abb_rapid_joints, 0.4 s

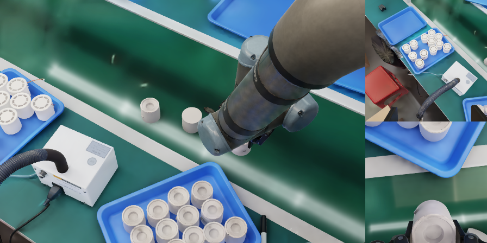R joints -79 -119 -131 -20 90 -113, 457 -270 107, 0 0 -100, 83 56 0, 51. L joints -43 -53 -110 -85 71 43, 371 301 627, 47 3 -88, 1 -100 -3, 87. Camera -74 65 1057, 54 -18 -82, -32 -95 0
T_ROB_R: MoveAbsJ [-78.9,-118.8,-130.9,-20.4,89.9,-112.7], vmax, fine, tool0;
T_ROB_R: g_MoveTo 50.7;
T_ROB_L: MoveAbsJ [-43.3,-53.1,-110.0,-85.3,71.1,42.5], vmax, fine, tool0;
T_ROB_L: g_MoveTo 87.3;

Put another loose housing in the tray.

T_ROB_R: MoveAbsJ [-61.8,-117.5,-131.9,-20.7,89.9,-120.5], vmax, fine, tool0;
T_ROB_R: g_MoveTo 34.5;
